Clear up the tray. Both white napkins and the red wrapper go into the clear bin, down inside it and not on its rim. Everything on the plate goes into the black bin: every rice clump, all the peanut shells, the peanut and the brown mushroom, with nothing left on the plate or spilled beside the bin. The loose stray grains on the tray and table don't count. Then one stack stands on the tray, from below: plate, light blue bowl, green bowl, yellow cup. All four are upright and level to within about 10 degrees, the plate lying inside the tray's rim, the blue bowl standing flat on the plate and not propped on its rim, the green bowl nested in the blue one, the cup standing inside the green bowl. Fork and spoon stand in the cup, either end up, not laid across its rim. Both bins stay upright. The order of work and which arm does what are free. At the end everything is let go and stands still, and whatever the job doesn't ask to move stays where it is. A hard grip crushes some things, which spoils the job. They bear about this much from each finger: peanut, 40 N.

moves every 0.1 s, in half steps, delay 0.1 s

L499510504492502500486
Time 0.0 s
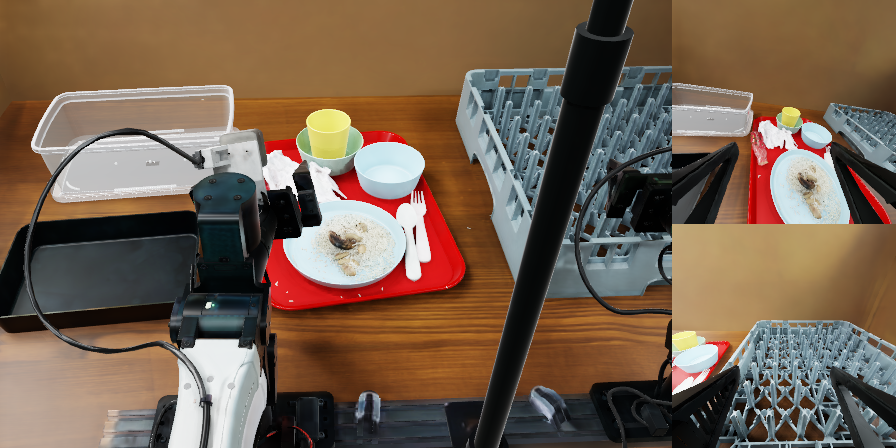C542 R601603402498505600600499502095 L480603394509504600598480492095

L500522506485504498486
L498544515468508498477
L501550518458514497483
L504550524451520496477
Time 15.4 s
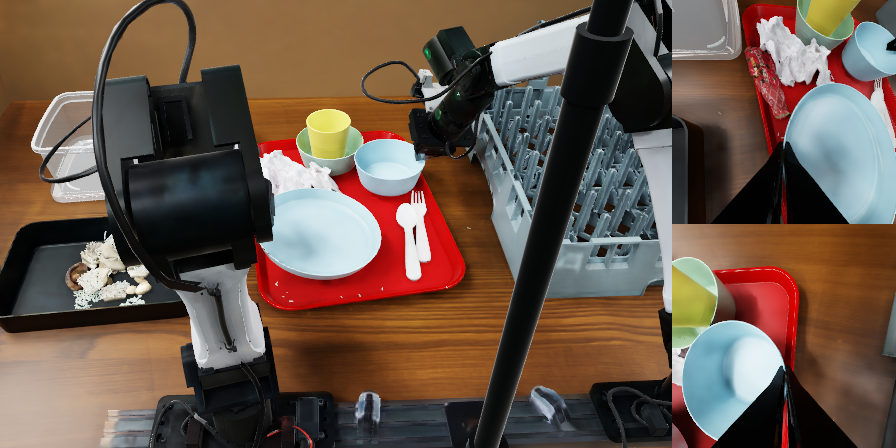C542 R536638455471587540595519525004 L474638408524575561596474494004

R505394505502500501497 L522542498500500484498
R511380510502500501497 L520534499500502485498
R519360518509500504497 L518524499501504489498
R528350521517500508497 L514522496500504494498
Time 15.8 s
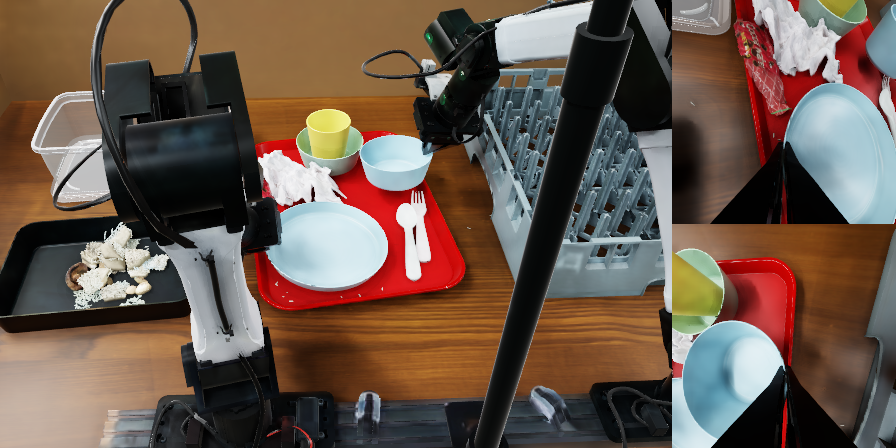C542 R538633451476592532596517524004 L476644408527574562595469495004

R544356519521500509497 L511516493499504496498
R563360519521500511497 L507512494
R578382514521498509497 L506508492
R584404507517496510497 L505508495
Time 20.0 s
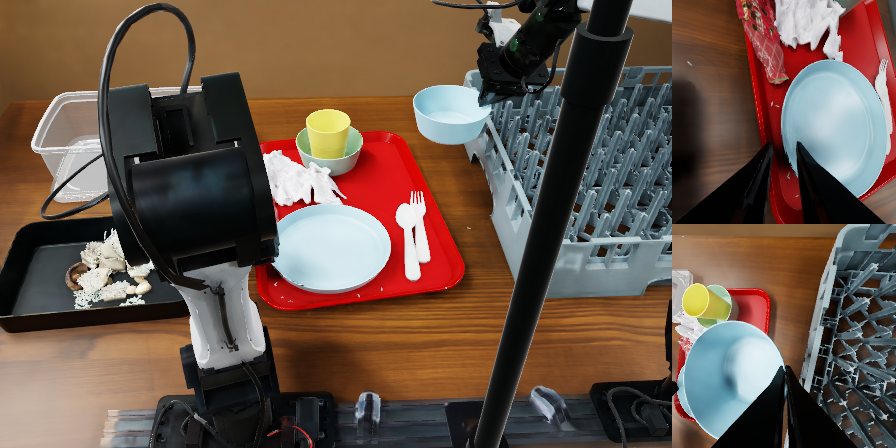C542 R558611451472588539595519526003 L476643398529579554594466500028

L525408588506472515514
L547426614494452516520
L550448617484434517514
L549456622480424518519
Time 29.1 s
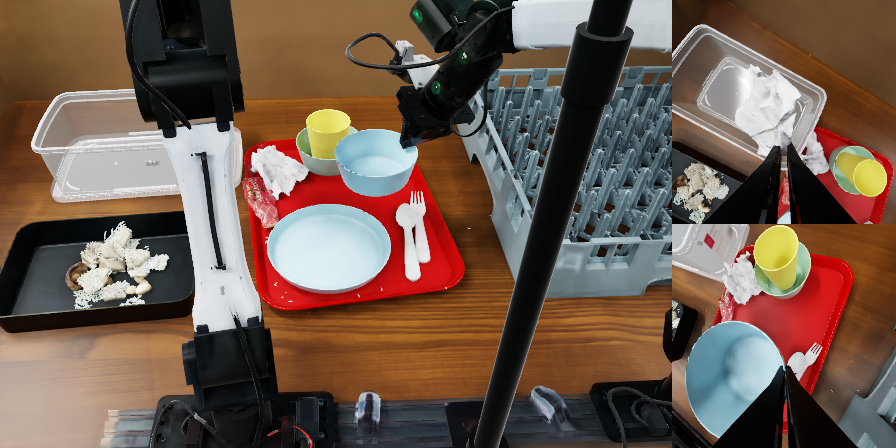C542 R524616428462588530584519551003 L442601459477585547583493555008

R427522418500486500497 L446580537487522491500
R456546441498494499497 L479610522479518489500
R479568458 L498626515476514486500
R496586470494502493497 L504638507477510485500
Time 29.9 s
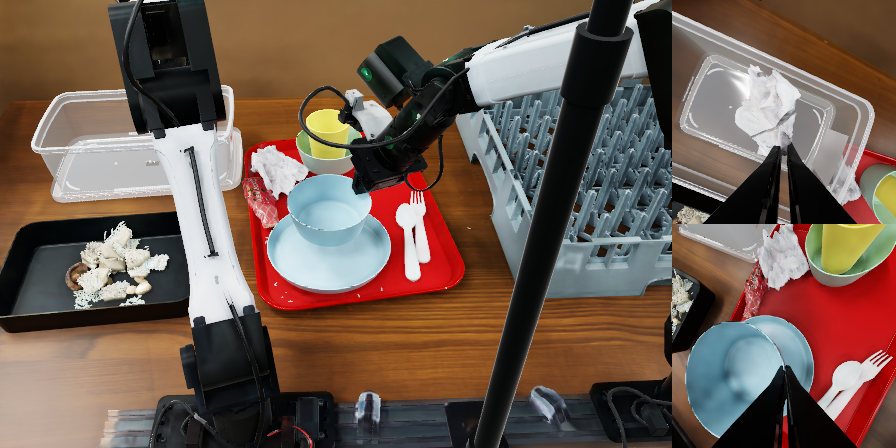C542 R508630416457585529579520558003 L432621465484591538587495549008

R511574479494500491497 L502582493487504491500
R513562478494500493497 L502568493489504490540
R513554478494500493497 L500566494490504492540
R513540478494500493497 L500566494490504492535
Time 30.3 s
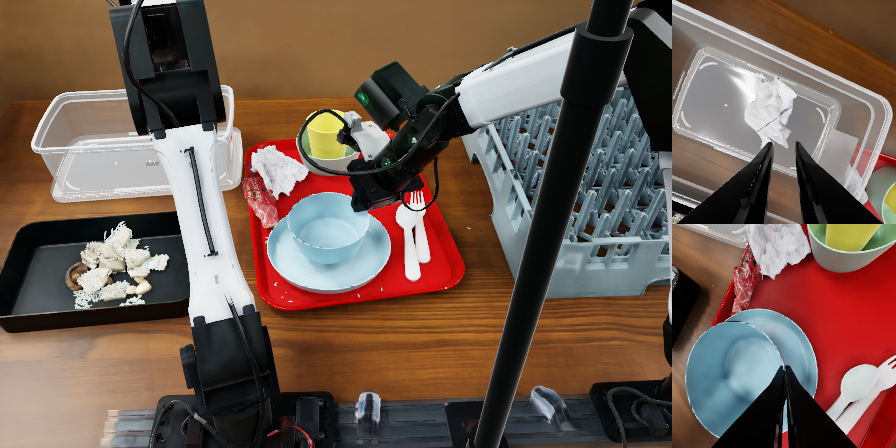C542 R508637416458586529579520558003 L432623465484591538587495549045

R511530479494500493497 L500566494489504490515
R511526479494500493497 L502560491490502492508
R509526479495500495497 L500538494494502493500
R509526479495500495531 L499512498
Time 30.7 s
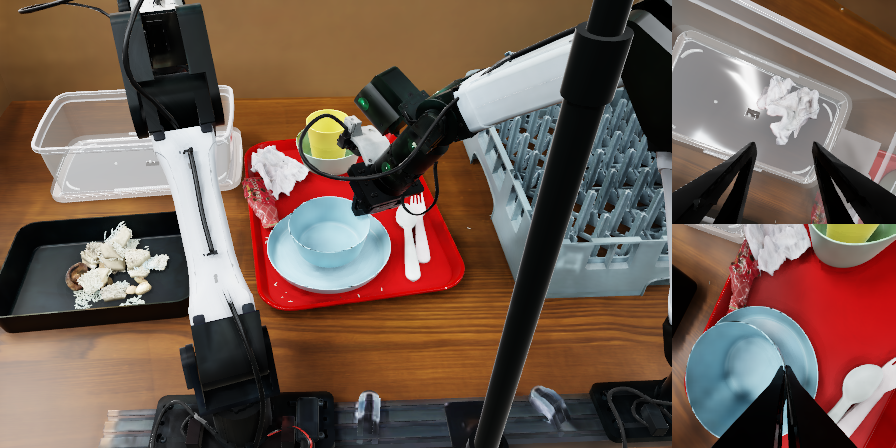C542 R508637416458586529579520558003 L432631464487593534588495548059

R511526479494500493531 L501496502
R509522481497500495520 L501494502
R505514488 L500496500
R505508495 L500496500
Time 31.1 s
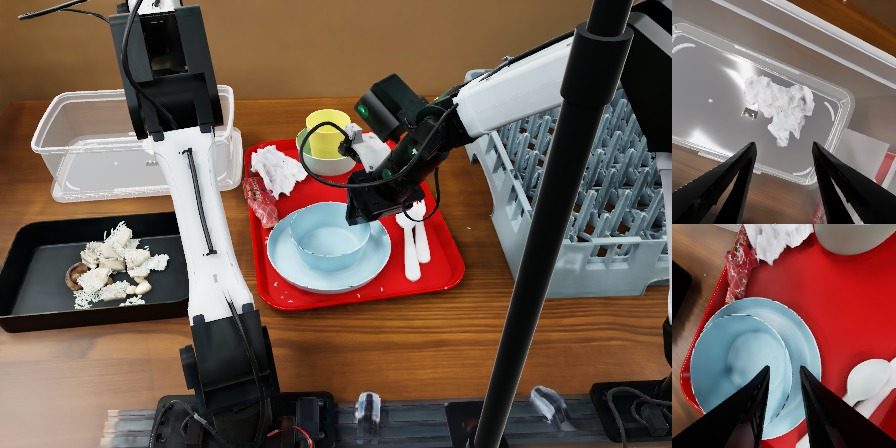C542 R509640413459587527579519558033 L432632464489593534588494547059

L500496500
L500494500
L500494500
L500494500
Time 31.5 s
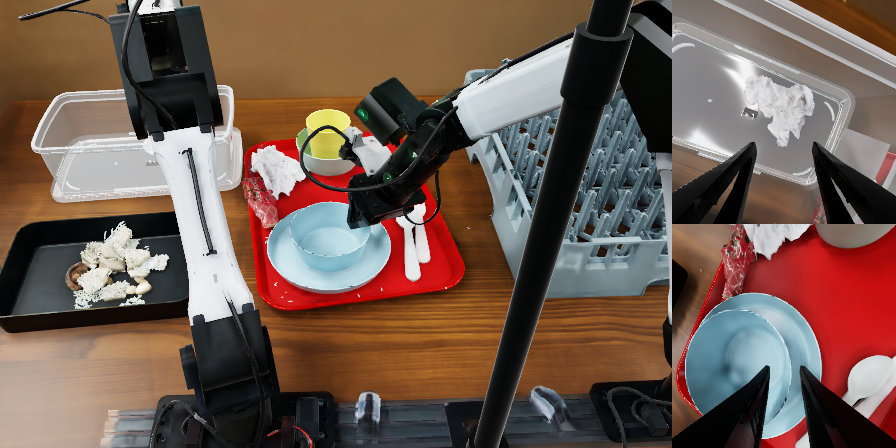C542 R509641413460587527580519557033 L432632464489593534588494547059

L500494500
L500494500
L500496500
L500494500
L500496500
L500494500
L500494500
L501494502
L499494502
L501494502
L501494502
L499494502
L499494502
L499494502
L501494502
L499494502
L499494502
L499494502
L499494502
L499494502
L499494502
L499494502
L501496502
L500498500
hold
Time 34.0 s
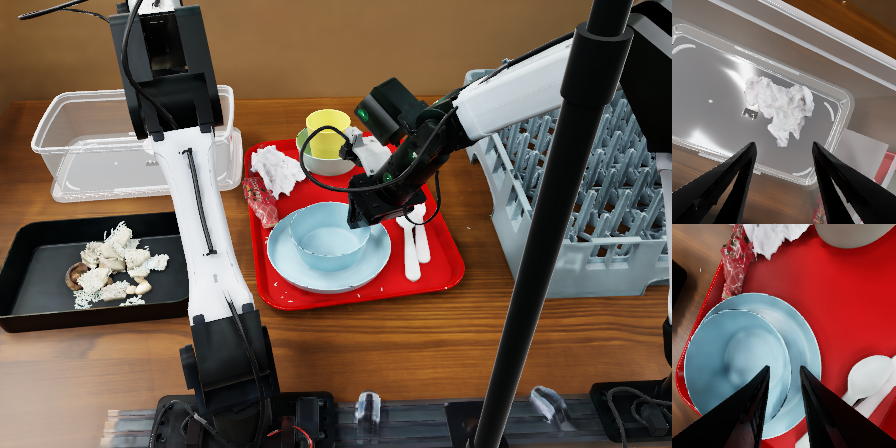C542 R509641413460588527580519557033 L432632464489593534588494547059

hold
R490468509506500507500 L498462509507500504500
R478434518512500513500 L494426516516500506500
R483424515509500512500 L497412511519500508500
R487414512509500510500 L501412502516500506500
R493392506506500507500 L514408490512504505494
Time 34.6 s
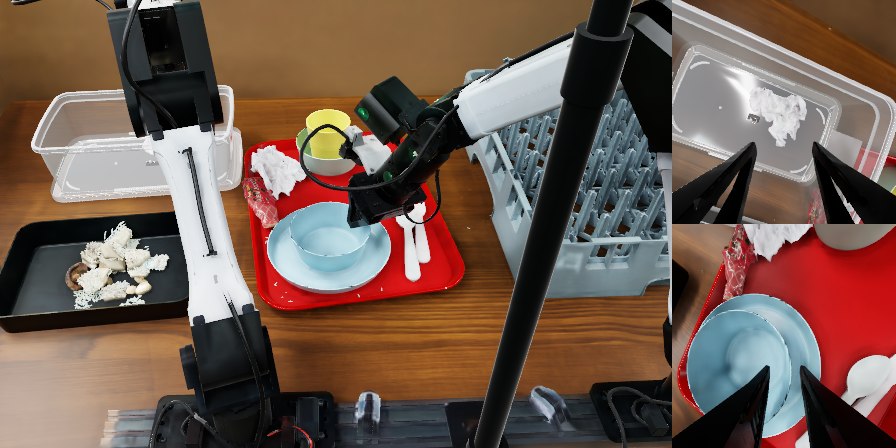C542 R510639413460588527580519557033 L432621466486590541588492547059

R499376502503500505500 L524408481510508506494
R520372505501506502500 L559430480509526510484
R537374509496514499500 L589452478508542516487
R575394517488528493500 L630494476501560518481
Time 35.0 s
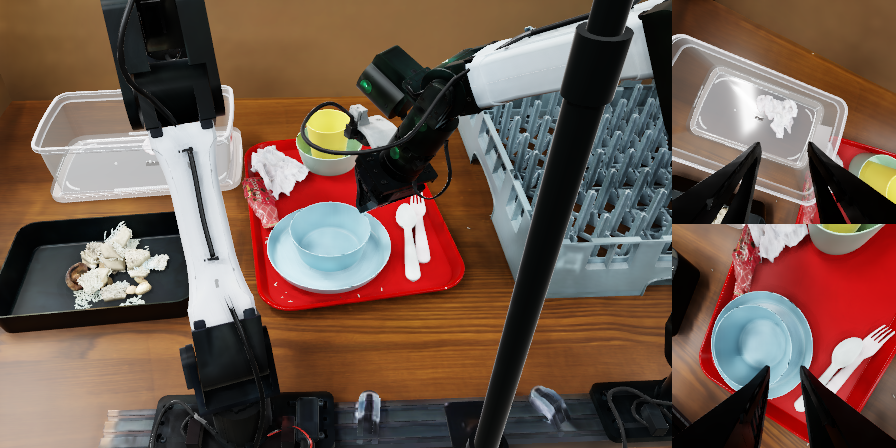C542 R515627409467592521581516556033 L436606463485585550591493540044

R602410527482542488500 L647528476493570520487
R625422535481552482496 L646544474490574523483
R629426534481554482500 L644544472492576525488
R627430535483554482500 L635542472494572524494
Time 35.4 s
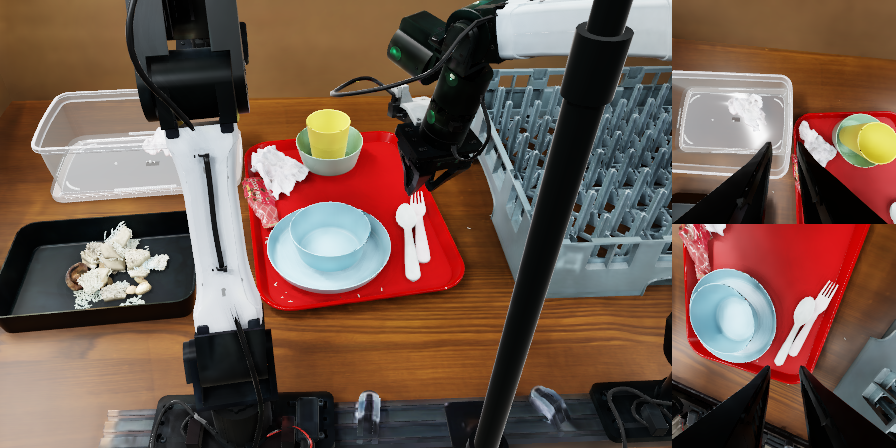C542 R536620410487599508594510534030 L460608460494585553600503505022

R627436533482552480500 L631542472496570524500
R599448530488544485500 L621554472495566522500
R574466528493534487500 L612566470495562520500
R539484521496520493500 L608574471495560520500
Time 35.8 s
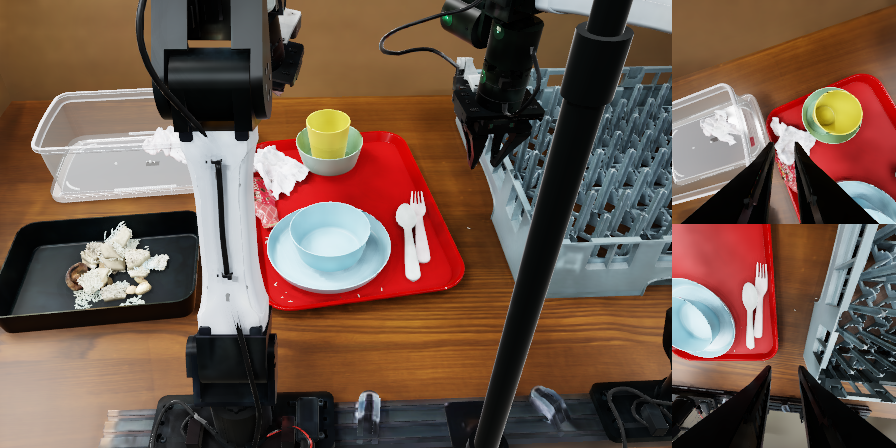C542 R554612412499600499599502511030 L480612458504584554595514472022

R519490516499512496500 L606576470495558520500
R508488514502508499500 L606572470495558520500
R506488513502506499500 L603572469494556518500
R506488513502506501500 L584566472494546516500
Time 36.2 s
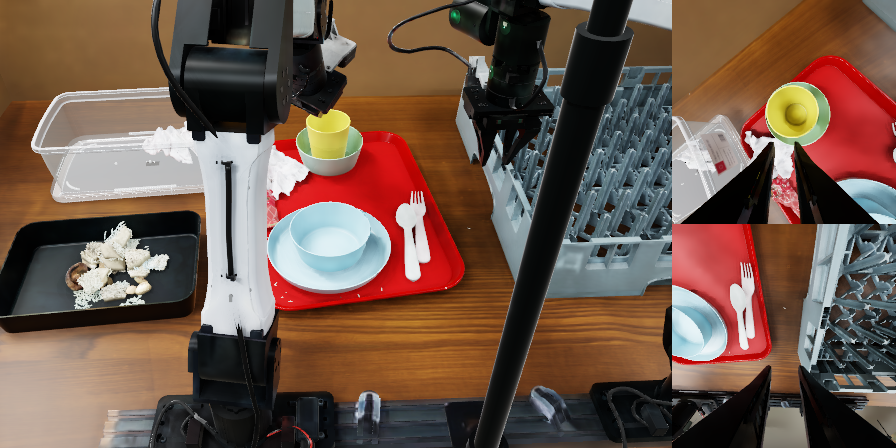C542 R555612413500600498600500508030 L497619456511584553581523447022

R506488513 L564568475493538512500
R504490509 L534562481490524509500
R503494505 L518560481489514507500
L510558483487508506500
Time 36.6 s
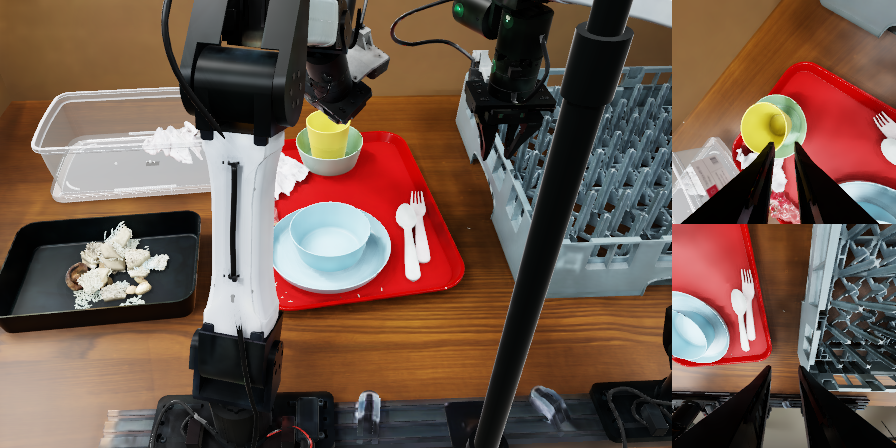C542 R556611414499600499600501506030 L503620455515583553573527437022

L509558481486506504500
L509558481486506504500
L510558483486506504500
L509552485488506503500
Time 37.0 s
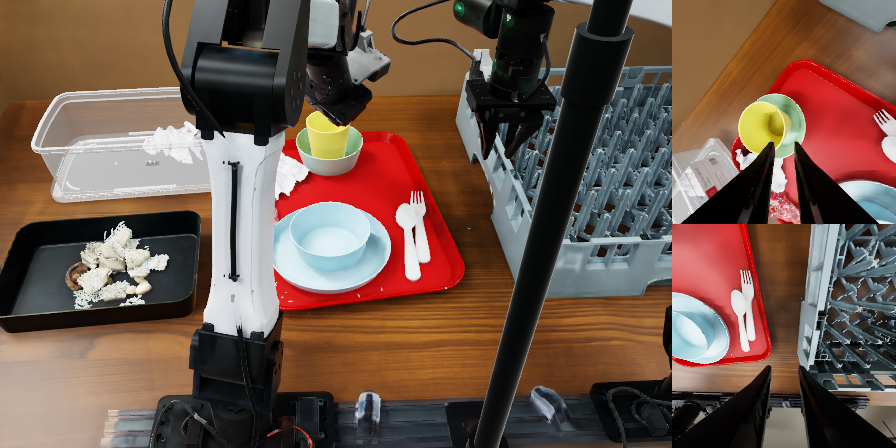C542 R556611414499600499600501505030 L504623454515585551571527435022

L506534490492504502500
L503512495
hold
hold
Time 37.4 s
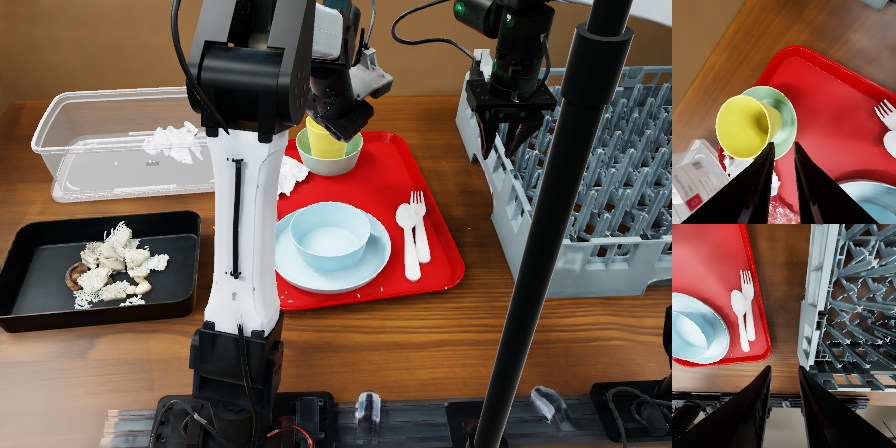C542 R556611414499600499600501505030 L504627452515586548570525433022

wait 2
L504504499
L510508497
L519524495
L523540494
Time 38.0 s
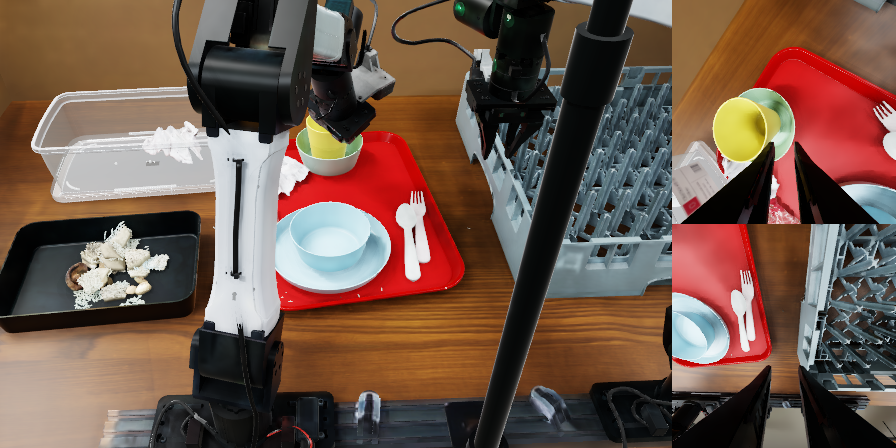C542 R556611414499600499600501505030 L506628452516586549569526432022

L516556500
L508568506496494501500
L499566513496494501500
L498558515496494501500
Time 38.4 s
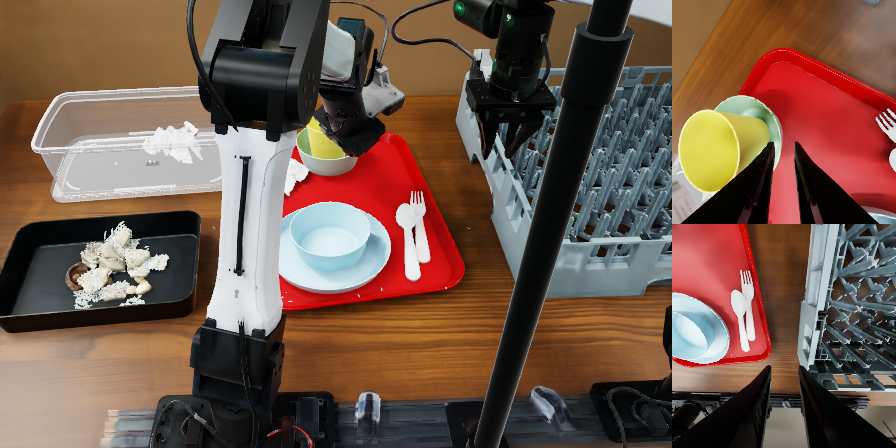C542 R556611414499600499600501505030 L510637453517586549568525431022

L497540513496494501500
L497528513499494502500
L497510511501494502500
L497502511501494502500
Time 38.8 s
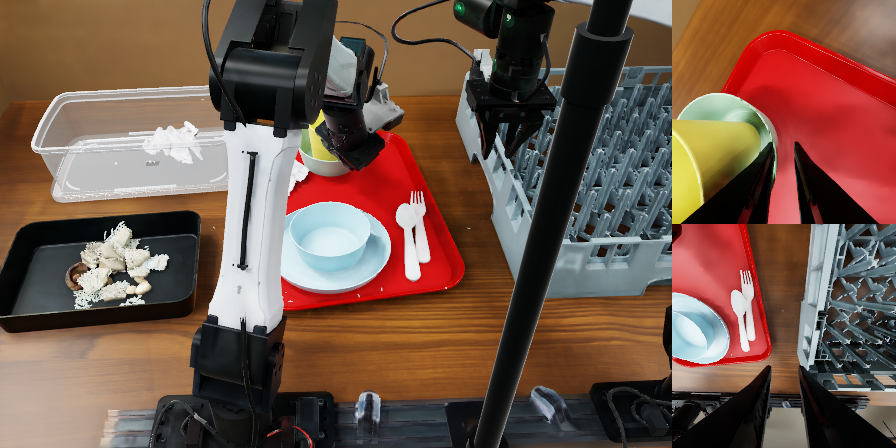C542 R556611414499600499600501505030 L510643454517586548568525431022

L496500509
L498498509
L498498509
L498498509
L498496509502496499479
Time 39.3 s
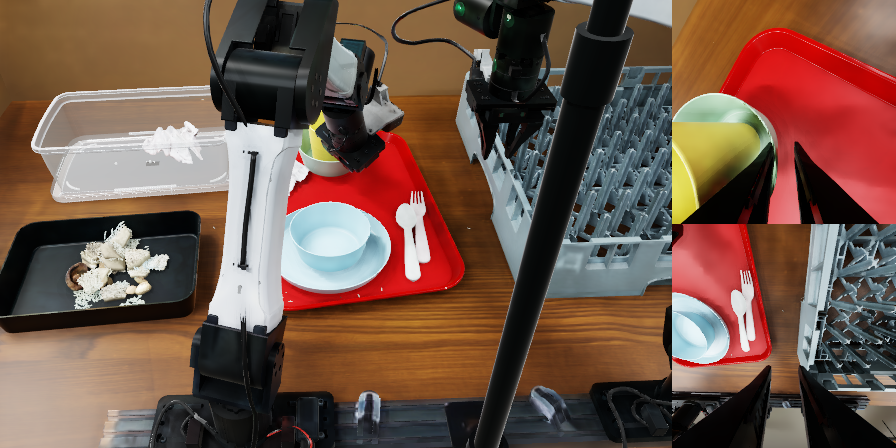C542 R556611414499600499600501505030 L510644454516587547569524432022

L498494509502496499479
L500496506502498499494
L499496504
L501496502
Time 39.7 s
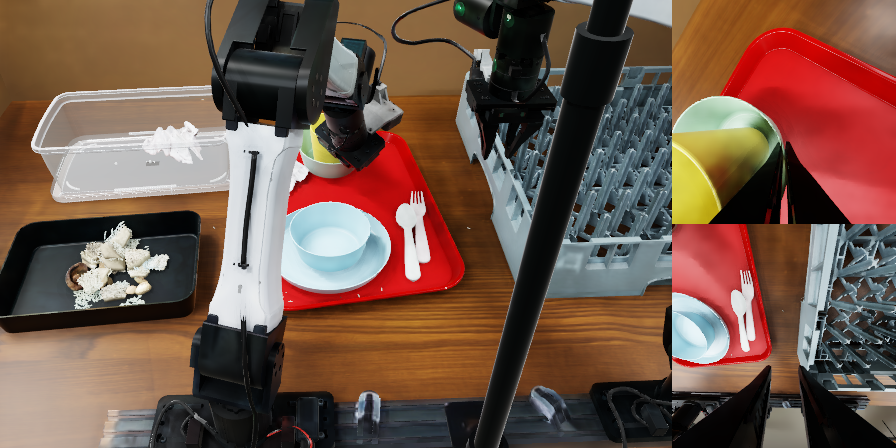C542 R556611414499600499600501505030 L510643455515586548570525433005

L501496502
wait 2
L503468510508500498497
L504440515514500496497
L505414519519500495497
L507390525525500493497
L505390511519500495497
L502396499512500497497
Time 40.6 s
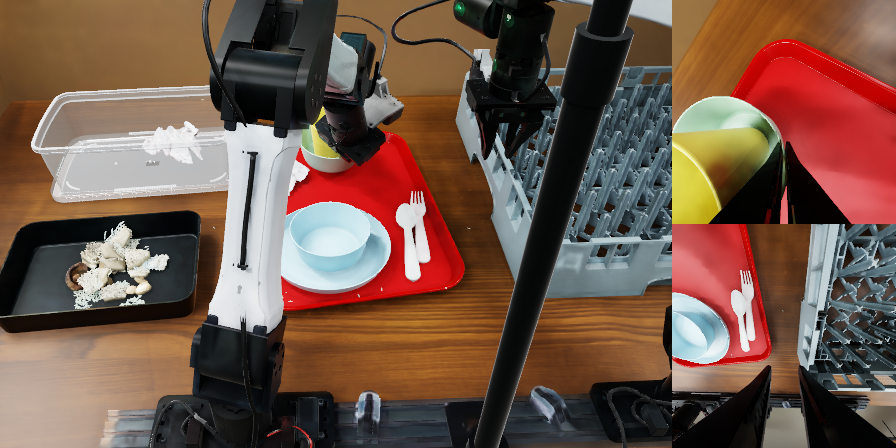C542 R556611414499600499600501505030 L510639456516585551570526434005

L499406471500500500497
L496410453496500501497
L498410445
L499408442510500497497
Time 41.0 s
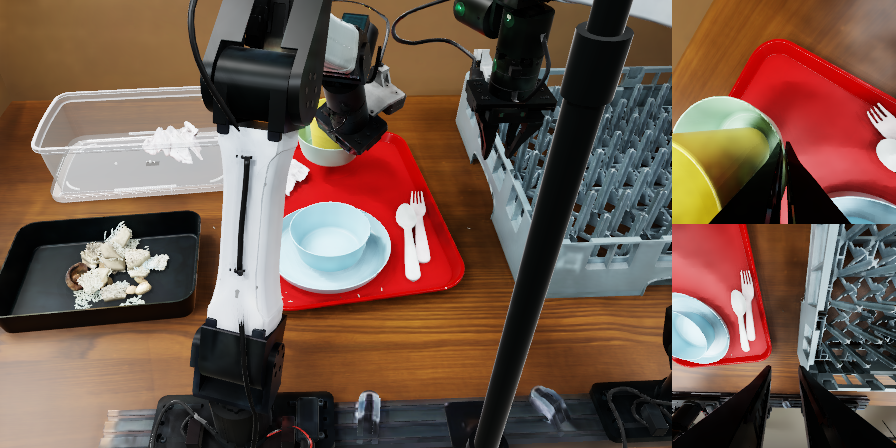C542 R556611414499600499600501505030 L510630449515588544569523432005

L497428443510498497497
L491458444
L490482461
L489488474
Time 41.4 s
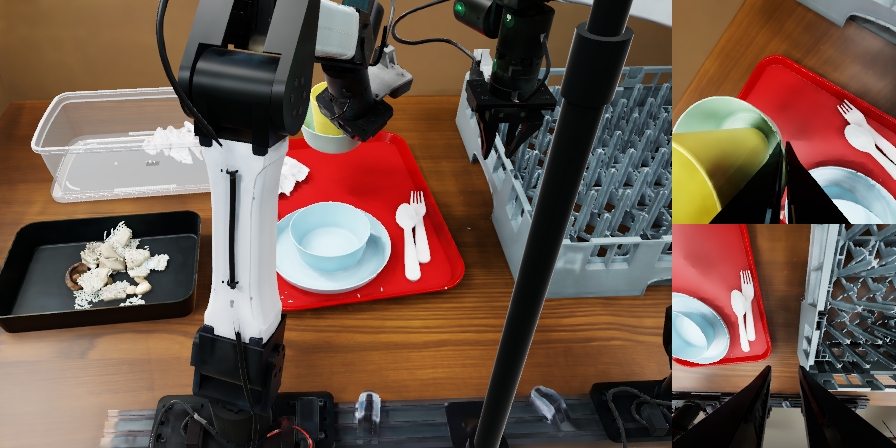C542 R556611414499600499600501505030 L511622444517586548570524432005

L489486482
L490482484
L490484484
L490482484
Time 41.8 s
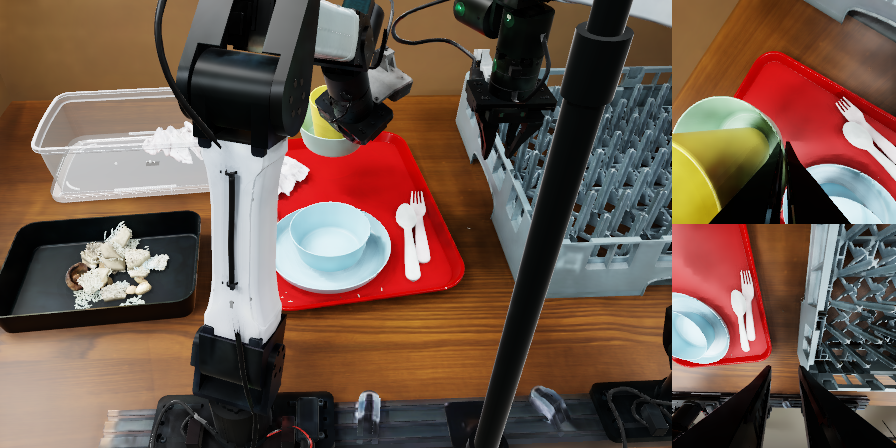C542 R556611414499600499600501505030 L511623442516587547570523432005

L493484489
L494490493
L497498495
L499504496
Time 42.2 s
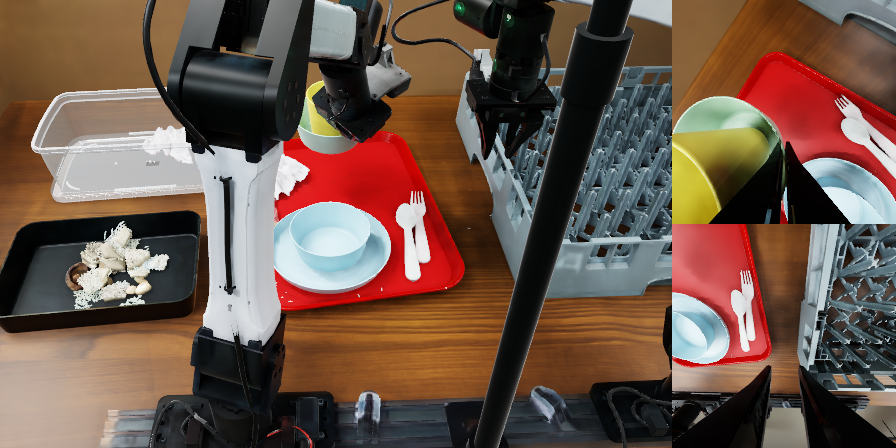C542 R556611414499600499600501505030 L510620441516586549570525433005

hold
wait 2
L500500484498504501497
L500500469498506501497
L499496434496514501497
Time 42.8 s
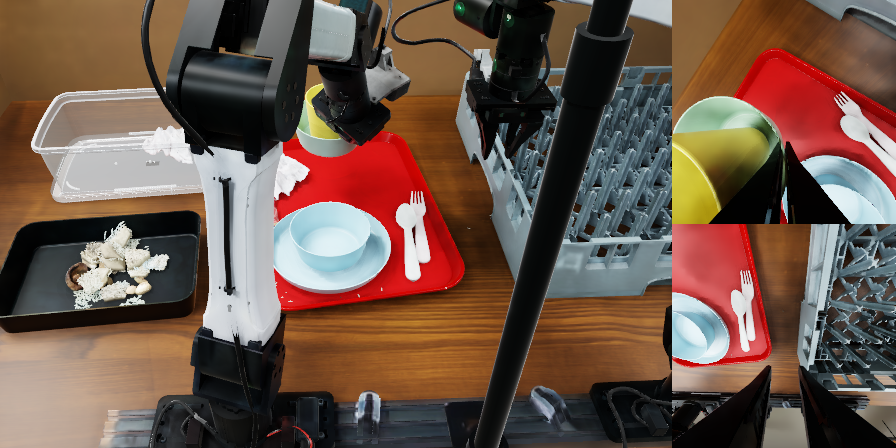C542 R556611414499600499600501505030 L509621438515587547570524433005

L500494407496520501497
L501492388494526502497
L504492383494530500497
L506496383494532500497
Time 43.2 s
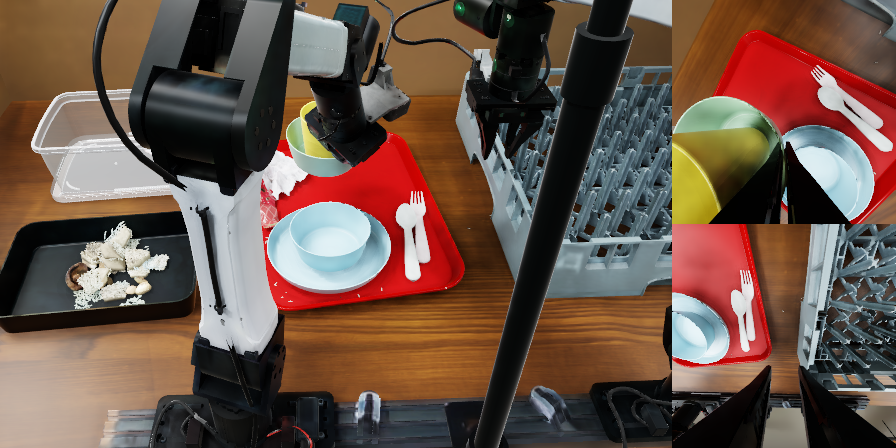C542 R556611414499600499600501505030 L507620420517589543563523426005

L506500383491532498497
L506512399493528498497
L509524417495524497497
L509542442496518499497
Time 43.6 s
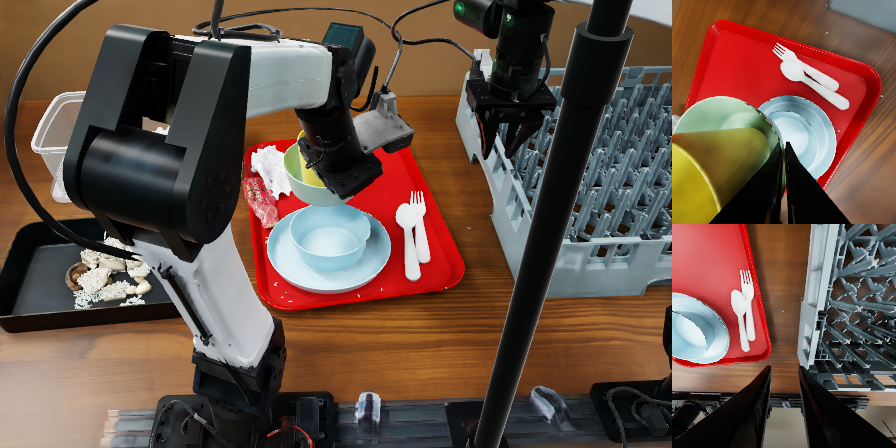C542 R556611414499600499600501505030 L507620402522590538554522419005

L509554463496512499497
L509554485497508497497
L508550492497506497497
L510546497497506497497
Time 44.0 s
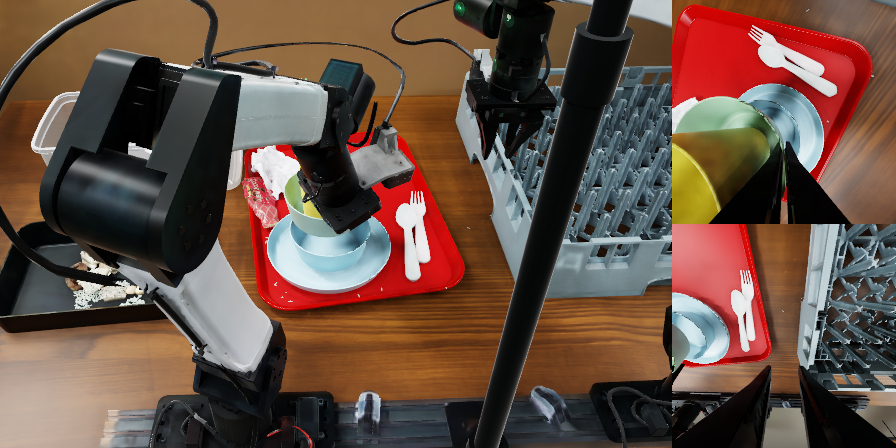C542 R556611414499600499600501505030 L507628398523590537551521417005

L508548498498506499497
L508544498496506499497
L507540496494506500497
L508528498494506500497
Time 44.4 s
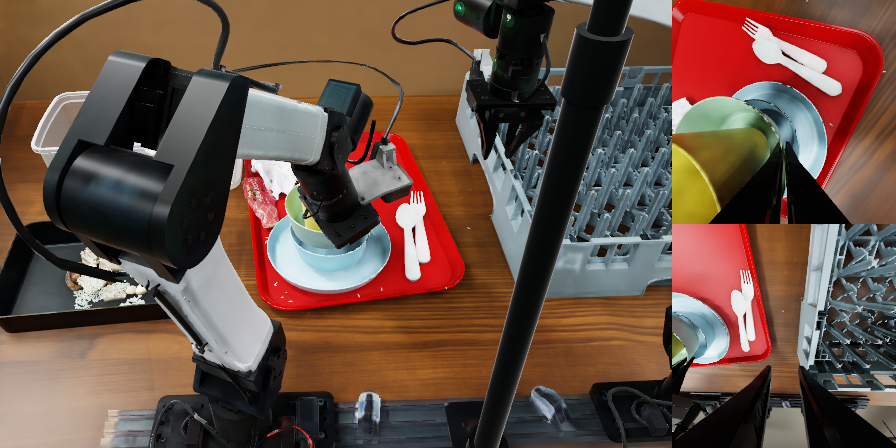C542 R556611414499600499600501505030 L507633397523589538551522417005

L508520498494504500497
L508516498494504500497
L508516498496504499497
L508516498496504499517
